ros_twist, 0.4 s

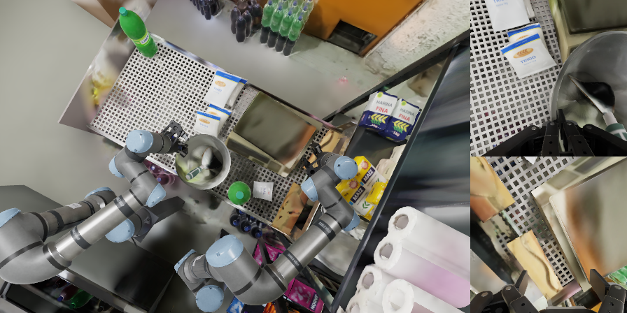R 780 -283 212, 16 12 -98, 40 90 18, 87. L 471 227 253, 23 -20 -95, -17 -97 17, 5. Camera 493 -39 1333, 6 5 -100, 58 -81 -1

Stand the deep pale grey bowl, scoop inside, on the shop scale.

right_twist: {linear: {x: 0.000, y: 0.000, z: 0.000}, angular: {x: 0.00, y: 0.00, z: 0.00}}
right_gripper: {position: 0.088}
left_twist: {linear: {x: -0.001, y: 0.000, z: -0.001}, angular: {x: 0.00, y: 0.00, z: 0.00}}
left_gripper: {position: 0.000}
